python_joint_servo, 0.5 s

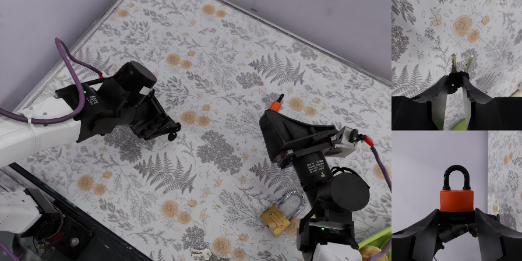R joints 24 106 51 55 -25 91, 408 -5 201, 65 76 -3, -3 -1 -100, 48. L joints -14 82 50 -28 0 -79, 323 190 89, 49 -12 -86, 78 -39 50, 20. Camera 139 -6 762, 29 19 -94, 54 -84 0
right.servo_j([0.422, 1.856, 0.884, 0.955, -0.434, 1.590])
right.gripper.move(0.048)
left.servo_j([-0.249, 1.438, 0.876, -0.482, -0.003, -1.375])
left.gripper.move(0.020)

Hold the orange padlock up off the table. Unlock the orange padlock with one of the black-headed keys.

right.gripper.move(0.004)
left.servo_j([-0.379, 1.309, 0.565, 0.321, 0.346, -1.407])
left.gripper.move(0.000)
